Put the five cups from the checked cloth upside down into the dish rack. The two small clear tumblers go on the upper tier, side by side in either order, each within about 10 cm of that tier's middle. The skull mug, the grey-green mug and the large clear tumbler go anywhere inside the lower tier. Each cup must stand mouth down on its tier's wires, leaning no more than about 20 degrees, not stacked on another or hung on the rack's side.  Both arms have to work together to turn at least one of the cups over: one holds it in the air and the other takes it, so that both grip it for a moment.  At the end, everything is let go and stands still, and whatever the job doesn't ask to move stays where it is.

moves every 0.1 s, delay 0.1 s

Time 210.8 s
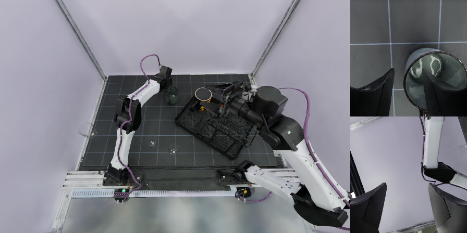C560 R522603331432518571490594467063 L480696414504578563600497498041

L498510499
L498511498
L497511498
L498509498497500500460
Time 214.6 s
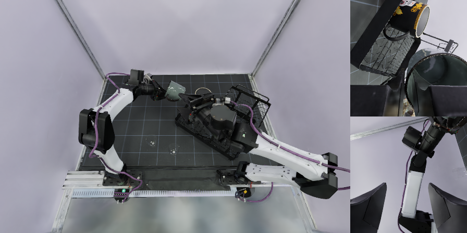C560 R501618335448513584491597479063 L490663379579549537541413528008

R496511508503508498500 L510434474504506475494
R494514507502507497500 L509437474505507477494
R496514507502507497500 L508439476506507479494
R498512506502507496500 L507442478507507481494
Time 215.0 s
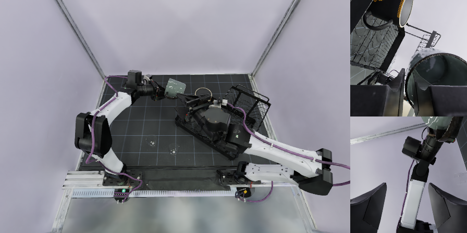C560 R499619337452511587489598481063 L492655375586537535526409533008

R499511505502506496500 L506446478507506483494
R500511504502505496500 L504450480508506486494
R500511505502505496500 L504451480508506487494
R499512506502506495500 L503452480508506487494
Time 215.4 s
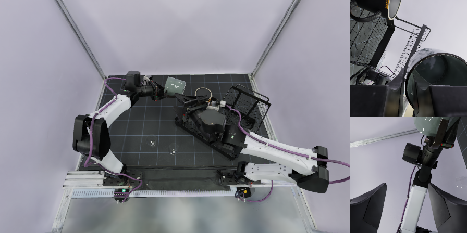C560 R498620338455510589488598483063 L493651374589531534518408535008

R498513506502506495500 L503453479508506487494
R499513505502505494500 L503455480508506488494
R501511504501504495500 L502457482510506490494
R503509503501503495500 L502459483510506492494
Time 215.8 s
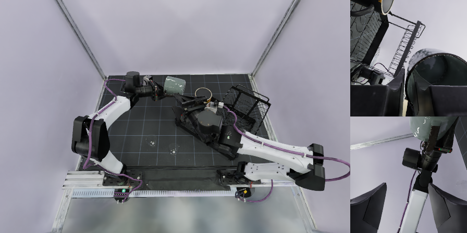C560 R496621338458509590488598485063 L494649372590527534514408537008

R502509503501503495500 L502462483510506493494
R502510502500502495500 L501463484510505493494
R502511502500502495500 L501463484510505494494
R501510501500501495500 L501465485510505494494
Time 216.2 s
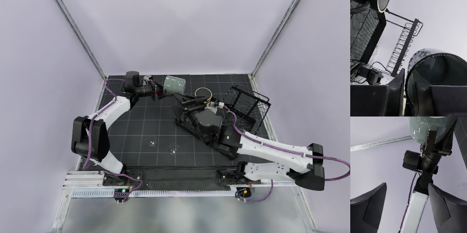C560 R497621339460508591488598486063 L494647371591525533512408536008

R501509501500501496500 L501473489509504496494
R500505500 L501486495505502497494
R500503500 L501498501
L501506504
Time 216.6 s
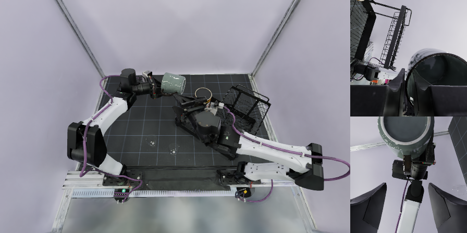C560 R497623339461509592491599486063 L494637367594516530508404526008

L501508505497498502494
L501509504498498502494
L501508504498499502494
L500508505498498502494
L500508505498498502494
L500508505
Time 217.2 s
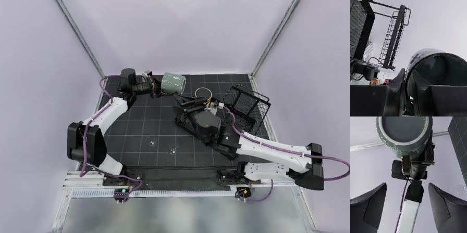C560 R497623339461509592491599486063 L494637367594516530508404526008

L500506504
L500503503
hold
L500498500
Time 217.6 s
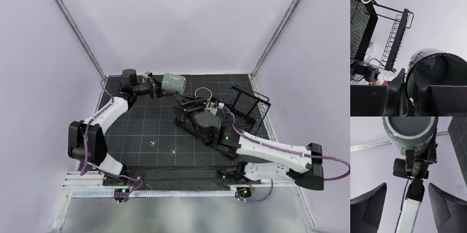C560 R497623339461509592491599486063 L494640369593518532509405529008

L500497499
L500496499
L500497499
L500496499
L500497499
R498502507500500499500 L500497499
R496502513 L500497499
R492503521500499498500 L500497499
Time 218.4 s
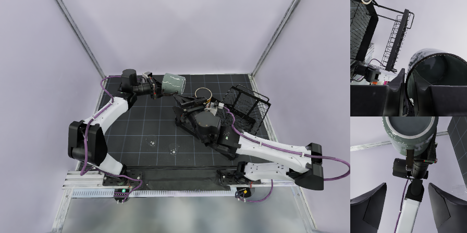C560 R496624339461511591493599485063 L494640369593518532509405529008

R491499526 L500497499
R490492529 L500497499
R488482528503498504500 L500497499
R487474525504498506500 L501497499
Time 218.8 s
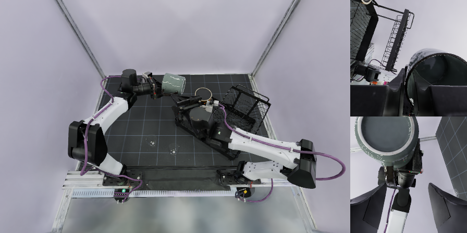C560 R494632346462517591499598481063 L494640369593519532509405529008

R488473524505498507500 L501497498
R491477521504499506500 L505496494501503499494
R493477516504498506500 L503496495501503499494
R496474509505498506500 L502496496
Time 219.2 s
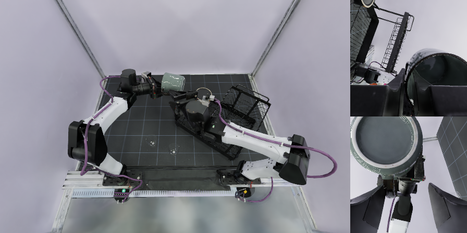C560 R491632353462517591499598481063 L493640370592519533509405529008

R498473506505499506500 L501497497
R499473505505499506500 L501497499
R499473505505500506500 L500497500
R499473505505500506460
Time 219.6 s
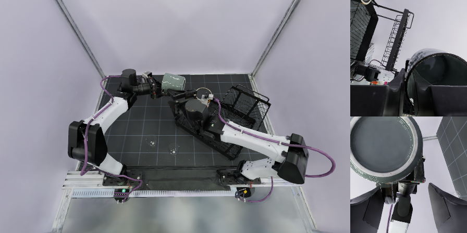C560 R491632353461518590499598481063 L494640369593518531509404528008

R500473505505500506460
R500477504504500505460
R500493502502500501474 L500498501
R500496501501500501478
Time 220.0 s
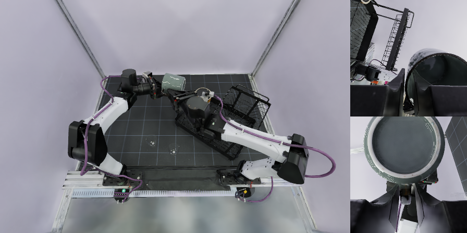C560 R490626354460512591494599484017 L494639368593518531509404527008

R500499500501500500488
R500500500500500500488
R500500500500500499488
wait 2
L500501501499499500528
L500502501499499500528
L500502500499499500525
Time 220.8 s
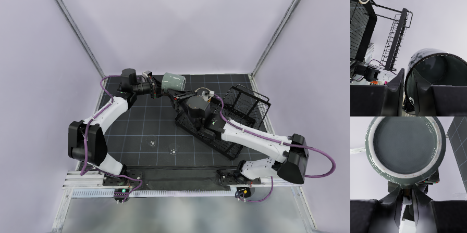C560 R490627355460513591496599484013 L494638369593517531508404527033

R501494499 L499506500
R501493499501500503490 L499506500
R501493499501500503490 L499506499
R501493499 L499505499
R510492498502500503490 L489506501
R520492497502500503490 L478506502
R524494497500501499490 L467507502500499504500
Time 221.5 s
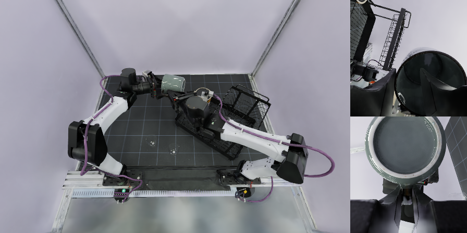C560 R490627355460513591496599484013 L494637369594516531507404527035

R526497496498502495490 L458509503500498507500
R518503496495502489490 L456515500501496513500
R511509496493502484490 L459518496502495518500
R509509497492502482490 L459523491503496521506
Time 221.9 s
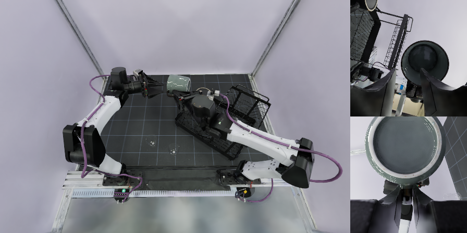C560 R497629354462521590505598479013 L480638371590522537513404525035

R509507498493503483490 L457528489502495522506
R509511499494503484490 L459530492500495520500
R509518499493504483490 L458535492499494521500
R510520499493504482490 L457535491499495522500
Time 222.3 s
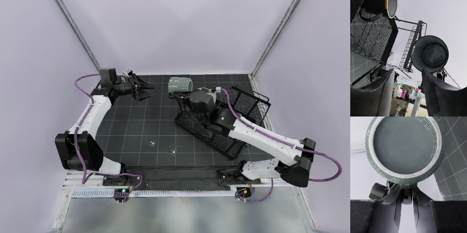C560 R498630353465531588517595473013 L470641368584533542526406521040

R509516500494505483490 L459533490499495521500
R511514500495505484490 L456531489500496521500
R512514500495505483490 L455530487500496521500
R512514499496505484490 L455530487500497521500
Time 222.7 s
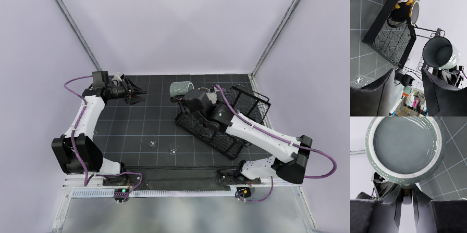C560 R500636353472543586531589465013 L459648367575545548541411520040

R512514498496505483490 L454530487499497522500
R512515498496505482490 L454530485499497522500
R512515498496505482490 L454529485498498521500
R513515498496505481490 L452528484498498521500
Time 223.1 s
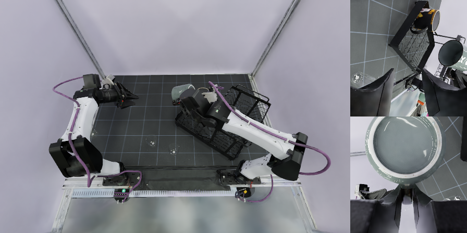C560 R502641352480553583542581459013 L446654365563556553555419520040

R515516498496505481490 L452529483497498521500
R516516497496505481490 L453530483497498521500
R516516497496505480490 L453529482496499521500
R517516497496505479490 L453530480496499521500
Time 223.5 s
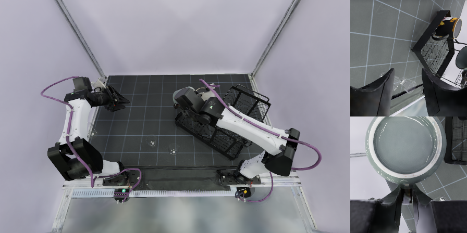C560 R503646351488561578553571453013 L432659363550565558568430520040

R517516497497505479490 L453532479494499520500
R519516497497505479490 L453533478494499520500
R521516496497505478490 L453534476493499519500
R521515497497505478490 L454535476493499519500
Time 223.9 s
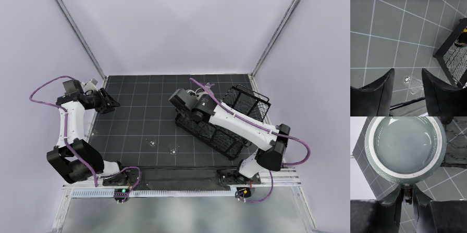C560 R505652350499568573563557447013 L416663360533572561581445521040

R522515497498505478490 L454534476493499519500
R523516497498505477490 L453533477493499519500
R525515496498505477490 L454530479494499519500
R525514497498505476490 L452530481495499520500
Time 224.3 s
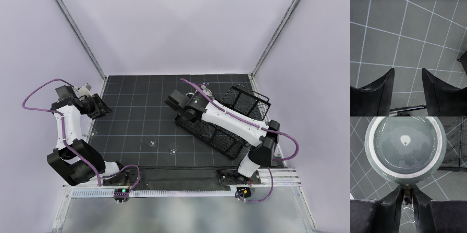C560 R506657350509572568570545444013 L404668356520577561588458524040

R526514497498505476490 L451530481495499521500
R527513497499504476490 L454528482495500520500
R530513497499504476490 L455527483495500520500
R531511497500503476490 L459525484495500519500
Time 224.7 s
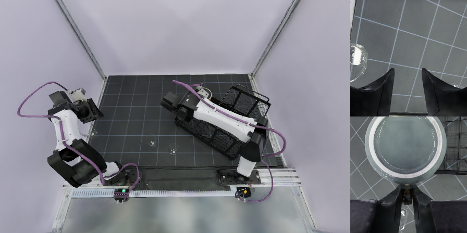C560 R509664349521575562575528440013 L390673352502579562594477526040

R530508498501503477490 L464524485495499517500
R529506499502502479490 L469522486495499515500
R529505500502502480490 L474520488495499513500
R528504501503501481490 L480519489495500511500
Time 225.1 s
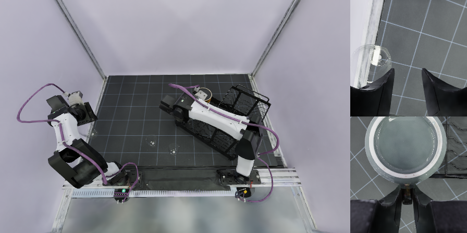C560 R512667348528575559577519439013 L382676350491578562596490527040

R529504501503500481490 L484518490495500509500
R529506501503500481490 L487518490495499508500
R530508500503499480490 L488518490495499507500
R530509500502499479490 L488518489494499506500
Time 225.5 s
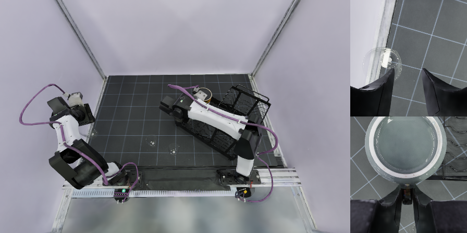C560 R513669348531574559578516439013 L378678350483576562596499527040

R530509500502499480490 L489518489494499506500
R529507501503499481490 L490517490494499505500
R528505501503499482490 L493517489494498503500
R526503502503500483490 L495516489494499502500
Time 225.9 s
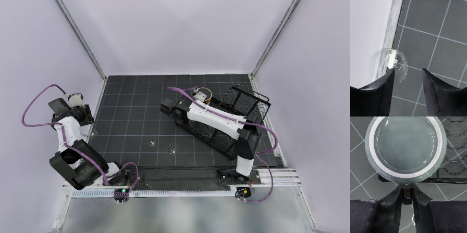C560 R515671347534574558580510440013 L375679350479575562596504527040

R523499503504500485490 L496515490494499501500
R523499502504500486490 L497515490494499500500
R523499502504500486490 L498515490494499499500
R523499502504500486490 L499514490495499499500
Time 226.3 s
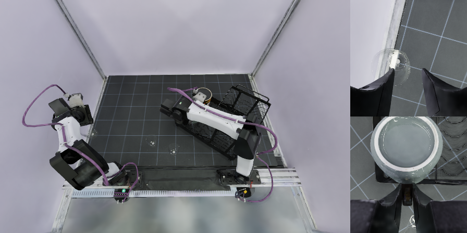C560 R516672347535573559580509441013 L375679349478576562596506527040

R521499502504500487490 L499512492496499499500
R517497502503500489490 L500509495497499499500
R514496502503500491490 L500505498
R509496502502500494490 L501503500
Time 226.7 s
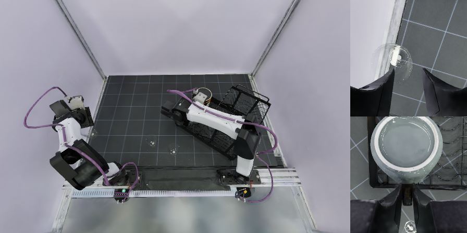C560 R519672348541569560581504441013 L374681347477577559596507528040

R505498502502500496490 L501503500
R502500501 L501502500
hold
hold
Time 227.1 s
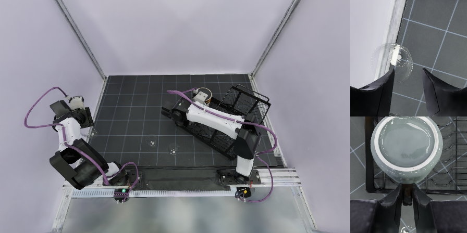C560 R521671348543566562581502441013 L374682347477578559596507528040

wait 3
R500501500502502499490 L501504501
R501501501504503498490 L501508501500500498500
R504502503507505496490 L501512501
R506502505509507494490 L500514503
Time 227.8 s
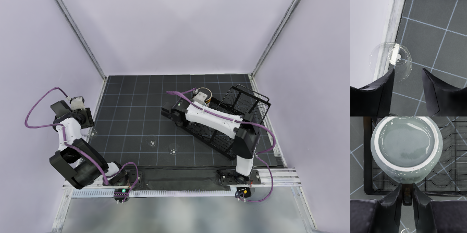C560 R522672349546564562580501440013 L375684347478579557596506528040

R512509508511507494490 L499514505
R517515509511507494490 L497513507503501500500
R520522509509505496490 L496513509503501500500
R518525510508503499490 L496513510504501500500
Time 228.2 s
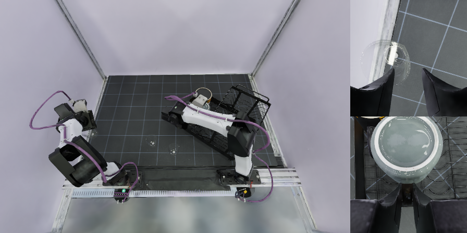C560 R527678349555555562576497436013 L375690346480580556596505528040

R514527512507502502490 L496512510504501500500
R511526513507502505490 L497511510504501501500
R504522513507501506490 L497509510505501501500
R499520511507500506490 L497508510505501501500
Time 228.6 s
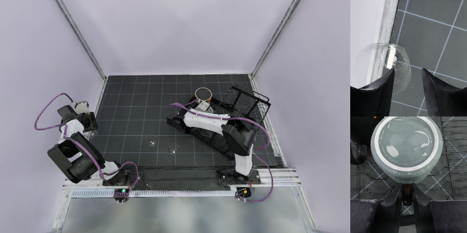C560 R533689350559553562575495434013 L374695347480581555596505528040

R495516510506499506490 L498506510504501501500
R494515509505499505490 L498505510504501501500
R495512508504499504490 L498502510504501500500
R496509508504499503490 L499501508504501500500
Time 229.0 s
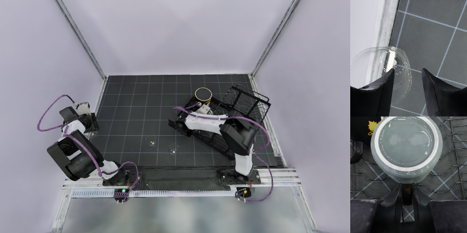C560 R533695351556553563575500434013 L374698348479580556596505528040

R497506507503500501490 L500499508504501500500
R498505505 L500498507504501500500
R498504503 L501497506503501500500
R498504502 L501497506503501500500
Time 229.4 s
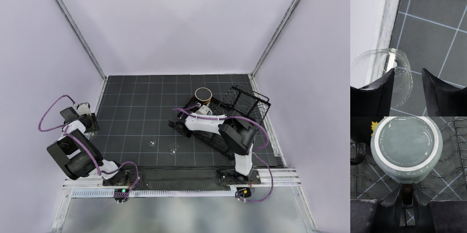C560 R533696352556551565575502434013 L373699348479580556596506528040

R497504502 L502497506503501500500
R497504502 L502497506503501500500
R498504502499500502530 L502498505503501499460
R498504501499500503530 L501498504502500499460
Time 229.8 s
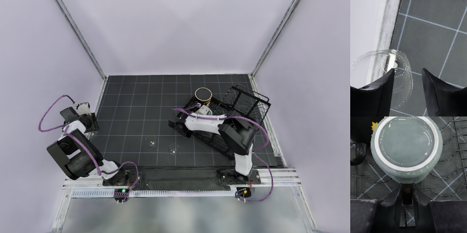C560 R533696352556550566575502434013 L373699349479579557596506528034

R497504501499500503527 L501498503501500499473
R498504498 L501499501500500500494
R499503497 L500499501500500500493
R500503496 L500499500500500500493
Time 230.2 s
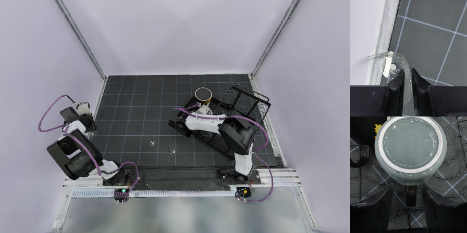C560 R532696354555550566575504434041 L373698349479579558596504528008

R500503496
R498496493 L505489501
R494488491 L510480501
R490476487 L517468501499500497493
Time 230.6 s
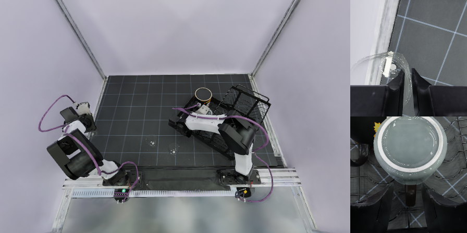C560 R532697353555551566575503434041 L374698349480579558596504528008

R486464485499501501500 L522457501499499495493
R474457488501498505500 L523452503498498490493
R469456490502496508500 L527456504496497485493
R477466492502497508500 L524470500495497485493
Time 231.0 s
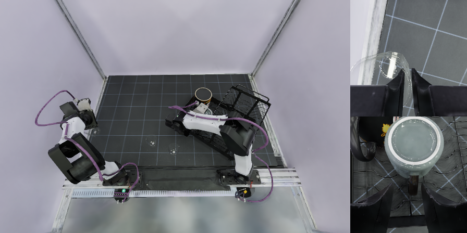C560 R528689351554552566576503435041 L380690351486581557596498527008

R477467495504496511500 L533477498493498482493
R476465497506494515500 L540482497491498479493
R475466498506494516500 L539483498492498481493
R471463499508492519500 L542479501492498480493
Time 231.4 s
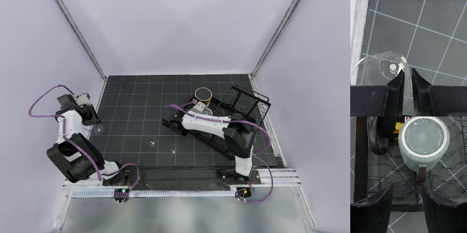C560 R522684350548554569578509439041 L389683352497585552594485529008

R470465498509492520500 L543478500492498479493
R472471498508492518500 L540479501492498480493
R473472496508492518500 L543478501492498479493
R474473495508491518500 L546477500491498479493
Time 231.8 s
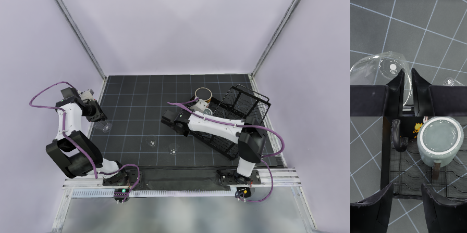C560 R516675350535555576579526445041 L400679353512587547590471531008

R476475495507492517500 L543477500492498480493
R475472494508491519500 L545475501492498479493
R474469494509491520500 L546475500491498478493
R476471493508492518500 L543476500491498480493
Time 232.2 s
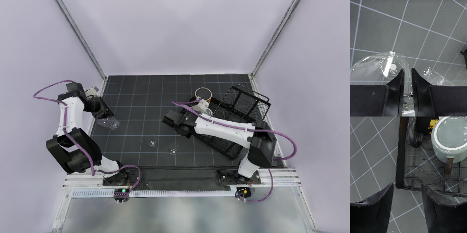C560 R512670350523553581578539452041 L411674355526587542584458535008

R475469493509492519500 L545474500491498479493
R474468493509492520500 L547473500491498478493
R477472492508492519500 L543473499491498479493
R477468491509492520500 L545472500491499478493
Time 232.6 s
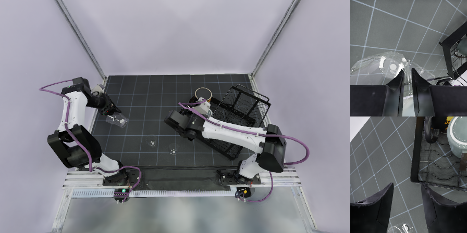C560 R508664348511550586575553460041 L423669357540584536576447539008

R476466491509491521500 L546470500490499477493
R477468491509492520500 L543471500490499478493
R476466491509491521500 L545469501490499478493
R475464490510491522500 L546467500489499477493
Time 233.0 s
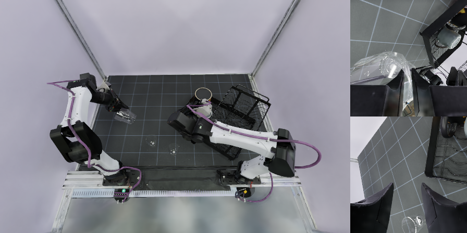C560 R504658346499544590568566468041 L435664358554578531566438543008

R477466490509492520500 L542468500490499478493
R477463489509491521500 L543466500489499477493
R476461489509491522500 L544464501488499476493
R479465489509491521500 L540465501489500478493
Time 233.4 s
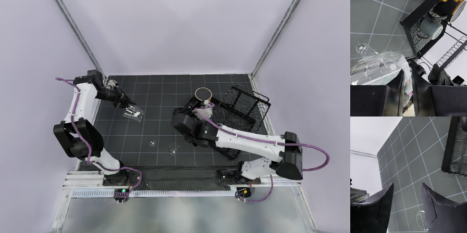C560 R500651344487535593559578478041 L448657360568569525553431549008

R479464488509491521500 L543463500488501477493
R479462488510491522500 L543462500488501476493
R480463488509491521500 L539463500489501478493
R481463487509491522540 L541461499488502477493
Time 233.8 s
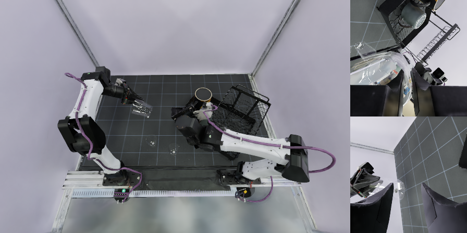C560 R497646342478526594548587487041 L460651361579559518542428555008

R482464487509491522540 L540461501489502478493
R484466487509491521537 L538462501490502479493
R486468488508492519510 L534465500491502481493
R488470489507492518506 L528467500492502483493
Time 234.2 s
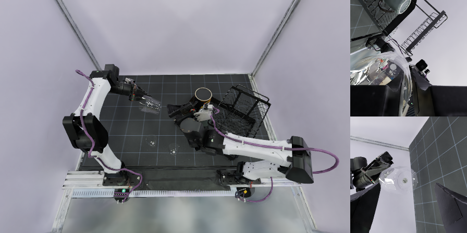C560 R494642340471518594538592494088 L471645361587548511532428561008

R489472490506493516500 L522471500493502485493
R490475490505493514500 L518474500494502487493
R491476490505494512500 L515477500496502488493
R492478490504494511500 L513478498497503490493
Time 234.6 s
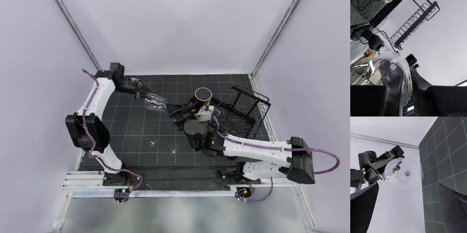C560 R493640340468512594531595498088 L476641362590542509527428564008

R493479490504494511500 L512479497497503490493
R493480490504494510500 L512481496496503491493
R494481490504494510500 L512481496496503491493
R494481490504494510500 L511482496497503492493
